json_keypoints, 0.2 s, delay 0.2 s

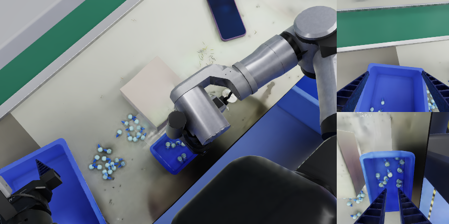R 253 -134 76, 0 0 -100, -100 2 0, 24. L 439 211 221, 81 -14 -58, -15 -99 3, 103. Camera 160 17 1104, 17 -16 -97, -69 -73 0
{"right": {"points": [253.0, -133.7, 196.2, 275.1, -134.3, 76.2, 231.2, -133.6, 76.1]}, "left": {"points": [342.0, 227.4, 289.7, 429.6, 149.9, 222.5, 447.9, 271.9, 218.8]}}

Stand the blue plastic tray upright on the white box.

{"right": {"points": [213.9, -125.6, 197.7, 241.3, -126.3, 77.8, 186.9, -125.9, 77.7]}}
